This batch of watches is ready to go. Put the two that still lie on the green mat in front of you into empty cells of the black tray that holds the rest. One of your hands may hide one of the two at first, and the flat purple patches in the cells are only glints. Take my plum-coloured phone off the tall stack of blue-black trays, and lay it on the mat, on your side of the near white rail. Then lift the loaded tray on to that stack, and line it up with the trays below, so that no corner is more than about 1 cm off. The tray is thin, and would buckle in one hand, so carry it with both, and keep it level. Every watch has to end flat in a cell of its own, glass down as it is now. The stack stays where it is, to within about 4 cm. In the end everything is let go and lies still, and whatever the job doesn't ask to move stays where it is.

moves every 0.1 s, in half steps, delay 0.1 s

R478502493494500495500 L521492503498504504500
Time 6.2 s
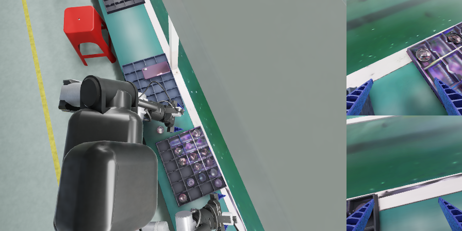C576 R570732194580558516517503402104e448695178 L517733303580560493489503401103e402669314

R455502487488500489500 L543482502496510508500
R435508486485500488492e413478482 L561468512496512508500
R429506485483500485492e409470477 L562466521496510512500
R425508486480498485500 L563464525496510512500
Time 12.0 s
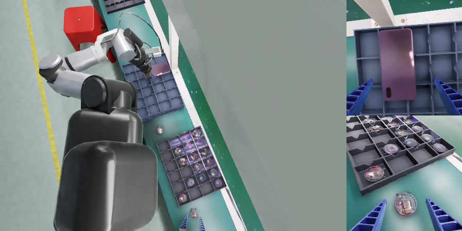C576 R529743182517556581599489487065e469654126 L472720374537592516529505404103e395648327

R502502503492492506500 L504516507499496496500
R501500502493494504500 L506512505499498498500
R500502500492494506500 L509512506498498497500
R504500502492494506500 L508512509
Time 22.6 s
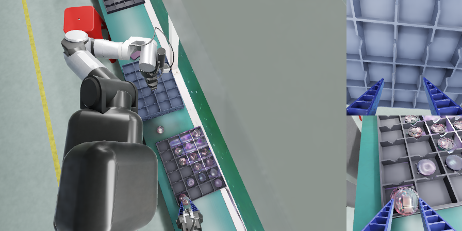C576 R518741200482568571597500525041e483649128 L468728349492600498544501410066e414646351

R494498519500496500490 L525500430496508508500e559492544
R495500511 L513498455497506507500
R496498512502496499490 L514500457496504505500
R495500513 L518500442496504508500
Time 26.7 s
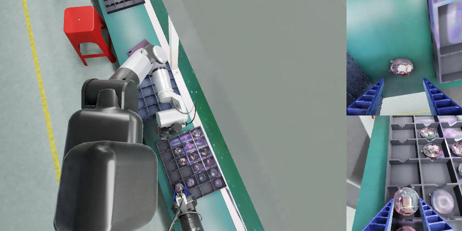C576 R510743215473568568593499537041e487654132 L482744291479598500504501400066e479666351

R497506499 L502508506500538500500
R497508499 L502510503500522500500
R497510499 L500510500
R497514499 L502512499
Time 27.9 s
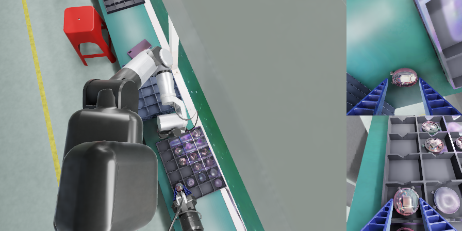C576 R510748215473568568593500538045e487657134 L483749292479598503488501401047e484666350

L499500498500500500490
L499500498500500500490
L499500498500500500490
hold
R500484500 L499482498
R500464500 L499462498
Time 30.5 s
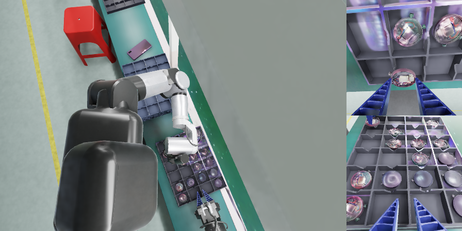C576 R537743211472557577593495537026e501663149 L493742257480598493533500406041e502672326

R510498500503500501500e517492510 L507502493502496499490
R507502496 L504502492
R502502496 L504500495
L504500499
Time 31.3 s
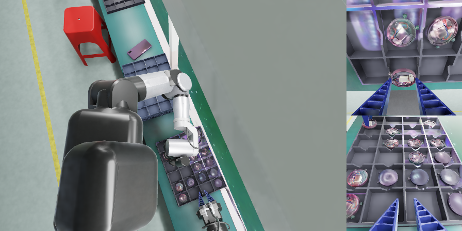C576 R539743211472556578593495537026e504663151 L493742255480598493535501406041e503671325

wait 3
L500508500
L499518498
L497524499
L497524499
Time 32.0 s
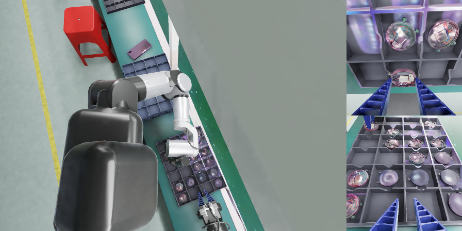C576 R539743211472556578593495537026e504663151 L494744255481598494536501407041e503671324

L497518499
L497512499
L497508499
L497506499
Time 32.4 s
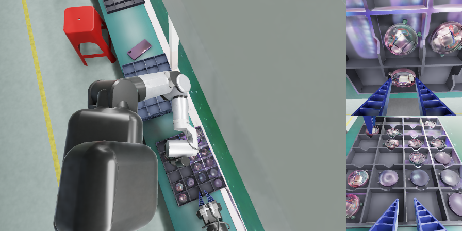C576 R539743211472556578593495537026e504663151 L494747255481598494536501407041e502673324

L499504498500498500514
Re506492498 L499502498500498500507
Re506492498
R501504494
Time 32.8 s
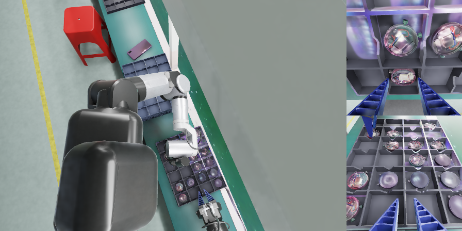C576 R539743211471555578592495538026e504662151 L494748255481598494536501407048e502673324

hold
hold
hold
L500480500
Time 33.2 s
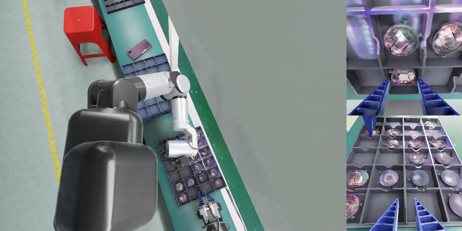C576 R539743211471555578593495538026e505662151 L494748255481598494536501407048e502673324

L500462500
L506460515498500501495
L509468530497500502495
L513484554496500505485
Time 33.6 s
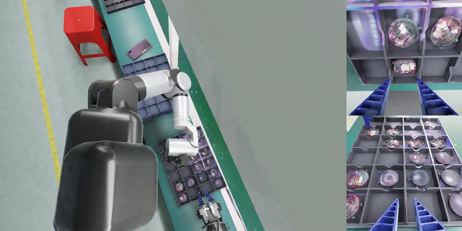C576 R539743211472556578593495537026e505662151 L493742257480598493536501407045e502670327

L513496566493500507487
L514502575495498506492
L511504570495498506492
L510506561496498508493
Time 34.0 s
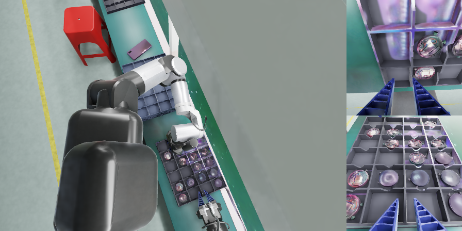C576 R539743211472556578593495537026e505662151 L496741270475596488535498406030e498665339

L512506553497498507500
Re507490500 L510506544
Re507490500 L507504532498498501500
R498512497 L503512512
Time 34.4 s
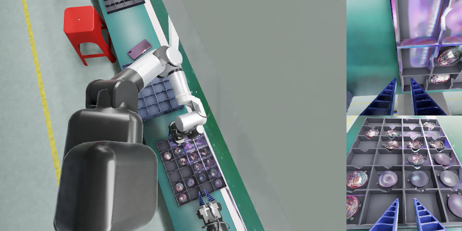C576 R539743211472555578593494537026e505661151 L497742279472595486536497407025e494661346

R499516503 L502518503
R496514505 L500514500
R497512502 L498512501
R497512499 L500512500
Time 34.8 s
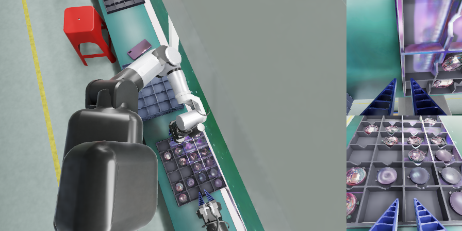C576 R539746211472556578593494537026e506663154 L498745280472595486536497407025e493662347

R496512501 L498514501
R497510502 L500510500
R497510502 L500510500
R498512501 L500510500
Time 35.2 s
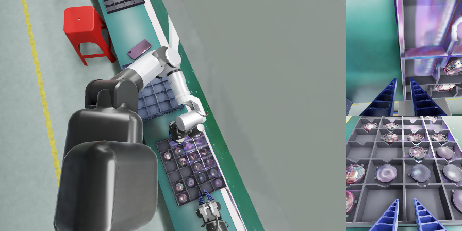C576 R539748211472556578593495537026e506664155 L497747280472595486536497407025e492662346

R498510501 L499510503
R498504501500500500474 L501506502501500502475
R498500501502500499474 L500502500501500502475
R500500500502500499487 L500500500500500500488
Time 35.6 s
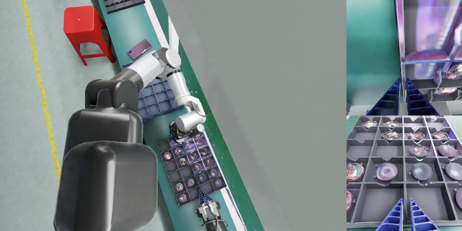C576 R539749211472556578593495537008e506665157 L498749280471595486536497407008e492663346

Re507492503
hold
hold
hold
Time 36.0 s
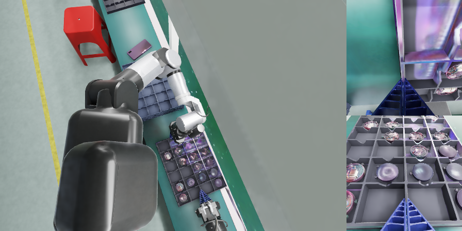C576 R539749211472555578593494537004e507664157 L498749280471595486536497407003e492663346

hold
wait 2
Re488518503
Re479530505
hold
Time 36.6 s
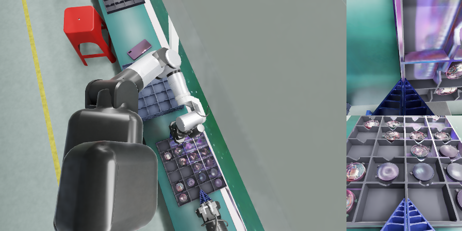C576 R539749211471556578592494538004e506666157 L498749280471595486536497407003e492663346

hold
hold
hold
R501488502 L498488501
R499478503 L498478501
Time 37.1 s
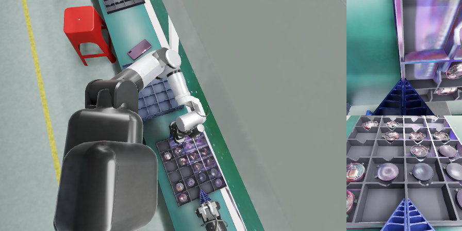C576 R539749211472555578593495537004e504668157 L497749280471595486536497407003e492663346

R495464518 L495464518
R492456534 L491456533
R484446552 L483448550
R478442561 L477444559
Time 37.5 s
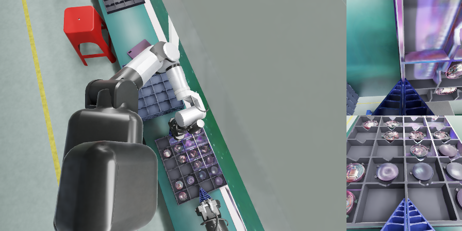C576 R537741216472556578593495537004e501665150 L497741285472595485537497407003e490657351

R474440566e501464470 L473442564
R473442567e507462478 L472444565
R469452565 L469456562
R466464560 L466466560
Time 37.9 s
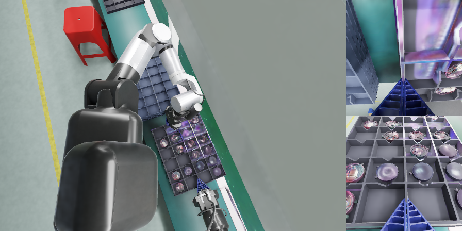C576 R533730229473556578593494537004e500659144 L492730298472595485537496407003e483643361

R470476545 L470476545
R465486545 L467488547e459456518
R456494552 L459494554e452448515
R458496545 L461496546
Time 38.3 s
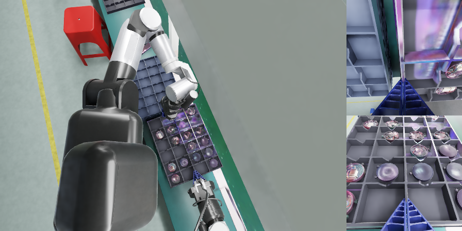C576 R527726239473556578593493537004e500658143 L486726308472595485536496407003e474631365

R458500545 L459500547502502503498
R453504551 L457504554
R455504545 L458504548
R454502546501500504498 L459502550
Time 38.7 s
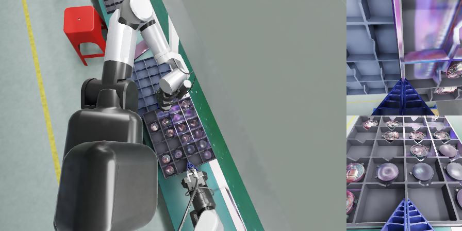C576 R519726250473556578593493537004e501659145 L478726319472595486535496406003e467618366

R452504554 L456502556
R455504548 L460502551
R455502548 L460504551
R451504555 L457504558501500502498
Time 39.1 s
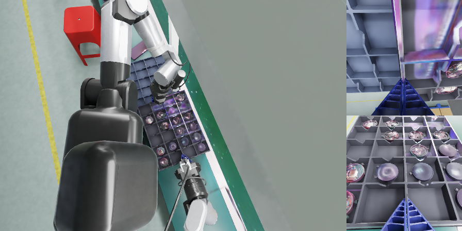C576 R513726258474556579593493536004e503661148 L472726328472595486534496406003e464609365

R453504549501500504498 L459502554
R454502546 L461502553
R451502553 L458504560499500503498
R452504547 L459502554
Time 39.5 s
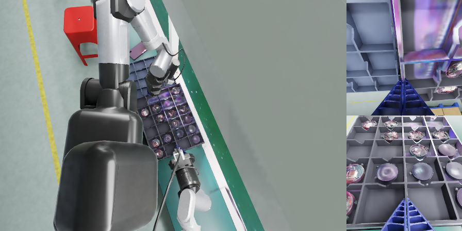C576 R506727269475556579594494535004e506663154 L466727338472595486533496406003e463602363

R453504549 L462502555
R452504554499500503497 L459502561
R453504549 L463502556
R452506547 L463502556502500503498
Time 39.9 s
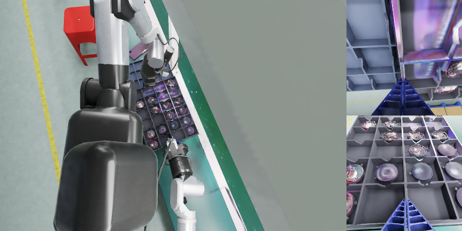C576 R499727280476556579594493534004e508667162 L459727350471595486533496406003e462599361

R451508553 L465504562
R452508547e486536543 L466502557
R455508548499498506497e484536547 L470502559
R455508555 L472504565502500499498
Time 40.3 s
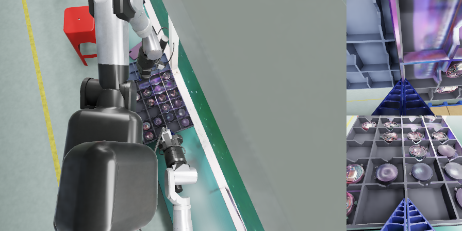C576 R492727293476555580594493533004e506674173 L452727362471595486532496405003e461599361

R458510548498500504497 L473504560
R462510550 L476504560
R463512556 L477504566499500503498
R467510547 L481502557
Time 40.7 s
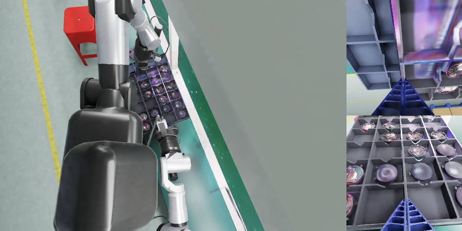C576 R487727305477555580595493531004e503679183 L448728375471595487532496405003e460601363

R469510543 L482502556
R468510546 L482504556
R469512540 L483502550
R474512532 L488504542
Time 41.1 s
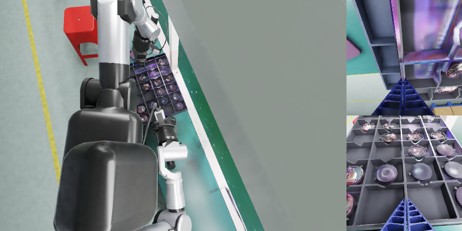C576 R485728314477555581595493531004e502680193 L446728384471595486532496405003e460605364

R475512524 L489504534
R478512517 L490504528
R478510515 L492502524
R478510510 L492502520
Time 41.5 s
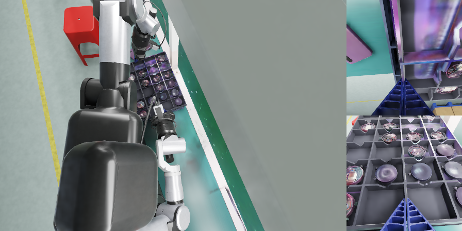C576 R484728321477555580595494531004e501680199 L444729391471595486532496405003e460608365

R478510507e513486515 L491500516
R479514502e517484510 L493506512
R482520498 L495510506
R482522495 L493512504
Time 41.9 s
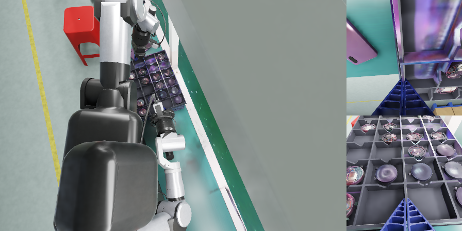C576 R483729323477555581595493531004e502679202 L444730393471595487532497405003e460610366

R482520495 L493510504
R481516494 L494506502
R481514494 L494502502
R480512492 L494502502
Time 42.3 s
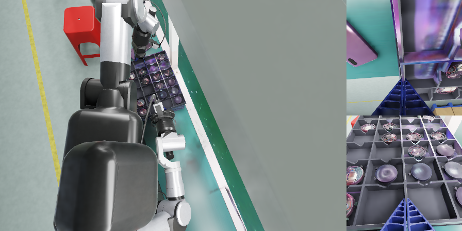C576 R483730323477555581595493531004e502679202 L444731393471595487532497405003e460612366

R480512492 L494502502
R480512492 L494502502
R482512491 L493502500
R488508493 L496502501
R492506496
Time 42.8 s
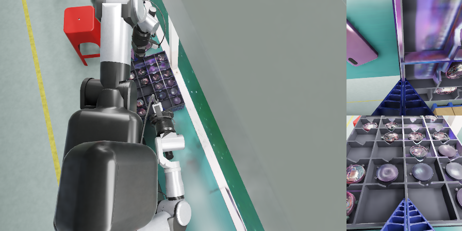C576 R482731323476555580594494532004e502679202 L444731393471595487532497405003e460612366

R496504498
R498504497
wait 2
R499502498500500500518 L500500500500502500518
R499502498500500500518 L500500500500502500518
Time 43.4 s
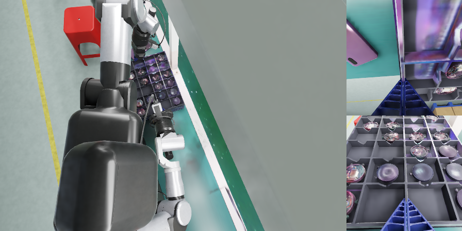C576 R481731322475555580594494533005e502679202 L443731393470595487532497405005e460612366

R500500500500502500512 L502500499502500499512
hold
hold
hold
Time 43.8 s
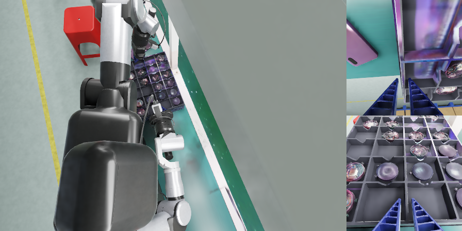C576 R481732322476556580594494533019e502679202 L443731393470595487531497405019e460611366

hold
R501480494 L500480500
R504460488 L500460500
R516442474 L488440508
R523434463 L478432510
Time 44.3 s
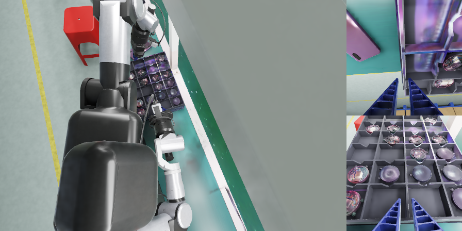C576 R482727320476556580595495532019e503678199 L443726394471595488531497405019e460607365

R525444459 L471442517
R521456459e532470459 L471456517
R515478475e522478475 L481478511
R505492494 L493492507
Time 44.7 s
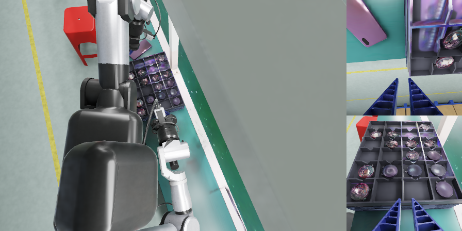C576 R486717312476556580595495532019e509674192 L437715397470595488531498405019e459601363

hold
hold
hold
hold
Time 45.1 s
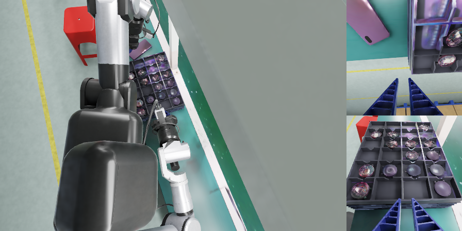C576 R486717312476555580595495532019e509673191 L437715397470595488531498405019e459600362

hold
hold
hold
hold
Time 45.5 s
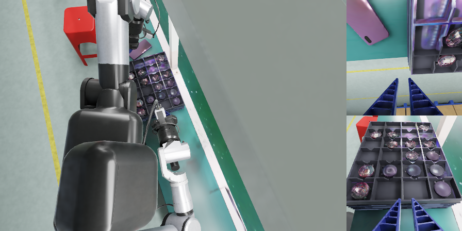C576 R486716312476555580595494532019e510673191 L437715397470595488531497405019e459600362

hold
hold
hold
hold
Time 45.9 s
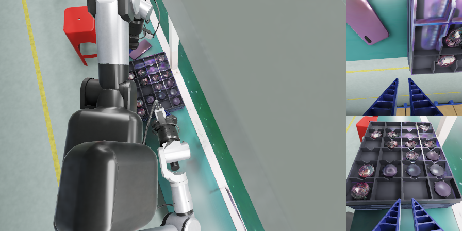C576 R486716312476555580594494532019e510673191 L437715397470595488531497405019e459600362

done
